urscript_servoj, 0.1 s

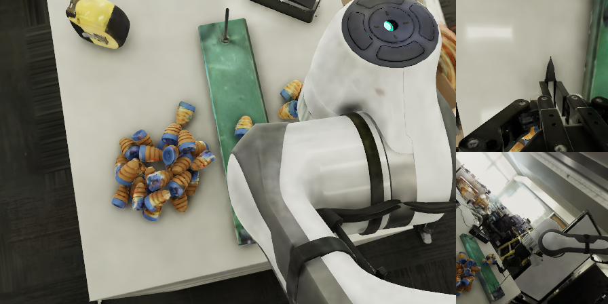R joints -2 27 4 -109 -3 136 -4, 630 17 37, 0 0 -100, -12 99 0, 13. Camera 462 148 700, 26 -2 -97, -8 -100 0
servoj([-0.0416, 0.4676, 0.0726, -1.9042, -0.0576, 2.3668, -0.0678])
rq_move(217)

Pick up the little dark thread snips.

servoj([0.0215, 0.5983, 0.0872, -1.5928, -0.0621, 2.1813, -0.0043])
rq_move(243)
